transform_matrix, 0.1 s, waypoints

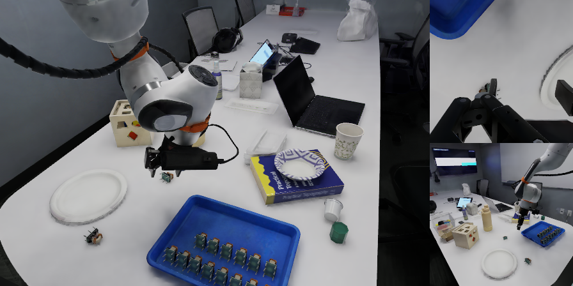R 530 -1 119, 2 42 -91, -65 69 30, 69. Camera 20 -385 641, 76 34 -56, 38 -92 -4
matrix: -0.758 -0.652 0.020 0.530 -0.587 0.694 0.417 -0.001 -0.286 0.304 -0.909 0.119; gripper: 0.069

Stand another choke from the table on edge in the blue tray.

matrix: -0.508 -0.860 0.045 0.613 -0.676 0.431 0.598 0.034 -0.534 0.273 -0.800 0.086; gripper: 0.068
